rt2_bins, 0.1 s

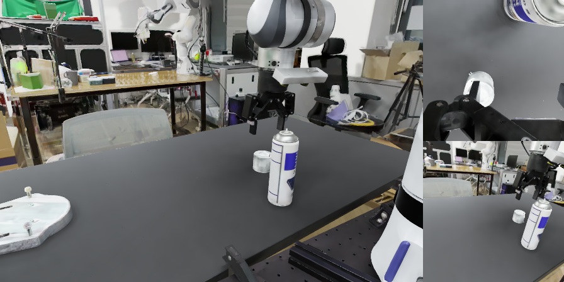R 412 -25 148, 2 3 -100, 1 100 3, 88. Camera -128 437 383, 82 -45 -35, -48 -88 0

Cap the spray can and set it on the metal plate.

0 138 121 124 129 128 128 0
